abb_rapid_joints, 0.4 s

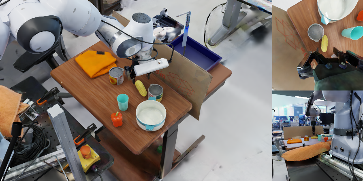R joints -11 40 4 -102 -4 142 -77, 650 -82 70, 0 0 -100, -95 31 0, 65. Camera 17 -771 1175, 41 46 -78, 75 -66 0
MoveAbsJ [-10.8,39.7,3.8,-102.0,-4.0,142.3,-76.7], vmax, fine, tool0;
g_MoveTo 65.5;

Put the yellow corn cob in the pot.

MoveAbsJ [-10.7,44.4,3.1,-100.9,-4.8,145.7,-75.9], vmax, fine, tool0;
g_MoveTo 66.0;
